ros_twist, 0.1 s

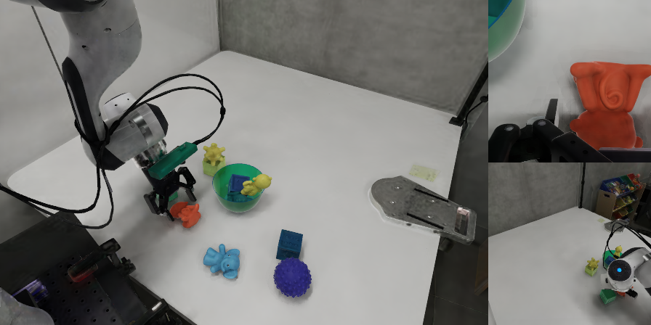R 429 126 26, 7 -50 -87, -99 -14 0, 84. Camera 146 -377 718, 53 51 -68, 69 -72 1

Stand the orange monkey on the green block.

twist: {linear: {x: 0.000, y: 0.000, z: 0.000}, angular: {x: 0.00, y: 0.00, z: 0.00}}
gripper: {position: 0.043}
